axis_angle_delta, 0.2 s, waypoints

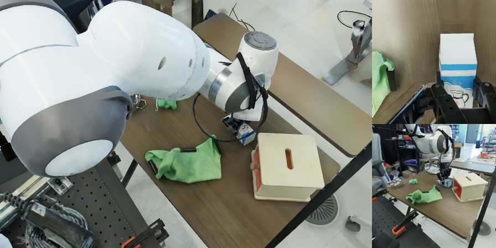R 714 9 36, 3 -1 -100, 100 2 3, 37. Camera 324 -296 791, 29 45 -84, 84 -54 0

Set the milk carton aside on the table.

position: 0.3 0.8 -0.9; rotation: 0.38 0.86 -0.34 1.7; gripper: 0.0
